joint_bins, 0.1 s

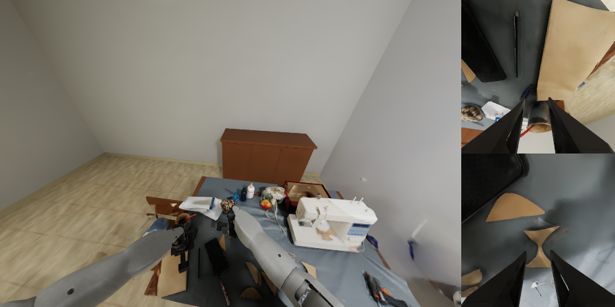R joints -23 -4 40 66 68 -35 80, 545 25 30, 0 -1 -100, 100 -1 0, 41. L joints 22 59 -58 -107 -58 -20 65, 441 281 107, 17 6 -98, -34 94 0, 40. Torso joints -47. Base. Camera 152 57 882, 83 -1 -55, 0 -100 1

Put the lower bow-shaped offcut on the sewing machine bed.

128 129 128 126 128 129 126 118 128 128 128 128 128 128 128 113 128 128 128 128
